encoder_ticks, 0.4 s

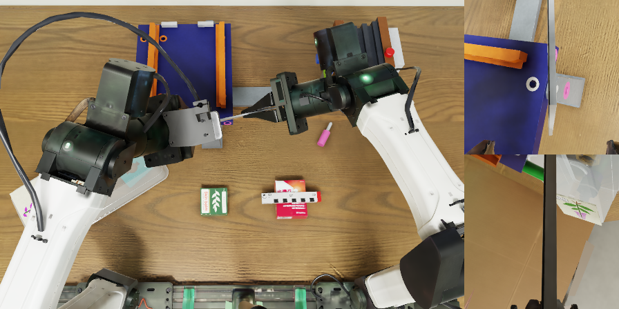R joints 18 95 85 -52 -56 94, 317 -4 263, 0 87 -50, -90 -22 -38, 3. L joints -20 72 80 -62 16 59, 282 104 285, 45 -43 -78, -89 -21 -40, 46. Camera 22 31 890, 33 -1 -94, 0 -100 1
2252,3127,3015,1455,1413,3121,3,1822,2865,2964,1347,2227,2725,46

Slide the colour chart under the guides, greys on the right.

2252,3127,3016,1455,1413,3121,0,1811,2895,2928,1393,2219,2709,46
